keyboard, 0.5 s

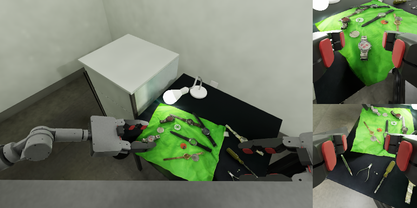R 324 567 184, -69 69 21, 32 3 95, 106. L -46 702 373, 80 54 28, 30 5 -95, 106. Base. Camera 760, 0 77 64, 100 1 0

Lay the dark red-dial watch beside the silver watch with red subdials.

R> x1 L> a4 r9 s2
